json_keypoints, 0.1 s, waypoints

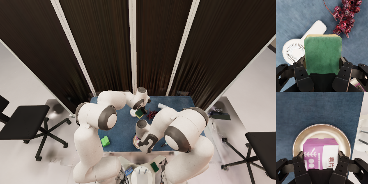R 260 -10 36, 0 -1 -100, -100 -7 0, 58. L 498 -15 112, 0 0 -100, -69 -72 0, 62. Camera -112 26 1153, 64 -1 -77, -2 -100 0
{"right": {"points": [259.1, -8.7, 155.6, 298.7, -7.0, 35.7, 220.4, -12.3, 35.4]}, "left": {"points": [498.8, -15.9, 232.0, 469.9, -44.8, 112.0, 526.6, 13.9, 112.0]}}

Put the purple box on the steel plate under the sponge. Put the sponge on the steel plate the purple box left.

{"right": {"points": [260.2, -9.1, 147.8, 298.7, -7.0, 27.7, 220.9, -12.2, 28.0]}, "left": {"points": [498.8, -16.6, 231.8, 470.0, -45.5, 111.8, 527.0, 13.4, 111.9]}}
